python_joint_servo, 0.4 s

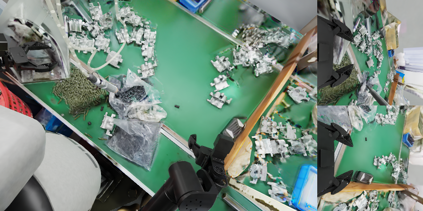R joints 11 -10 -10 -131 45 73 69, 379 -328 133, 53 17 -83, 30 -95 -1, 92. L joints 37 7 47 -118 2 19 -62, 266 448 137, 75 -30 -59, -38 -93 -1, 88. Camera 245 -175 915, 16 12 -98, 61 -80 0
right.servo_j([0.185, -0.167, -0.172, -2.295, 0.783, 1.268, 1.210])
right.gripper.move(0.092)
left.servo_j([0.654, 0.126, 0.825, -2.060, 0.028, 0.331, -1.083])
left.gripper.move(0.088)

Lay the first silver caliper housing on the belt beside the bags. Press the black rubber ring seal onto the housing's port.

right.servo_j([0.253, -0.333, -0.089, -2.321, 0.795, 1.275, 1.260])
right.gripper.move(0.086)
left.servo_j([0.768, 0.021, 0.740, -2.367, 0.100, 0.745, -0.837])
left.gripper.move(0.034)
